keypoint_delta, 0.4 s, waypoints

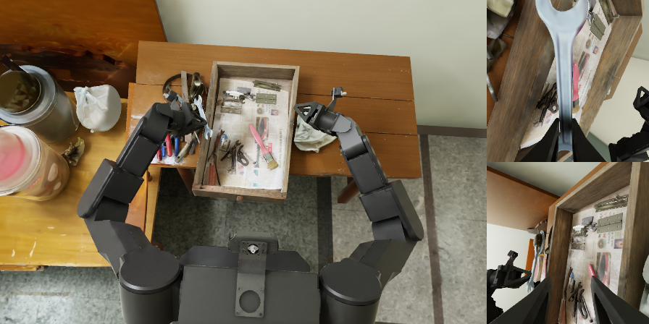R 193 1052 526, -71 41 57, 54 84 7, 39. L -116 1090 495, 70 69 19, 63 -72 30, 12. Camera 1231, 1 95 32, 100 -1 0

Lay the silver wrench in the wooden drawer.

R510524476481419473436446468 L609515486548400476573407490
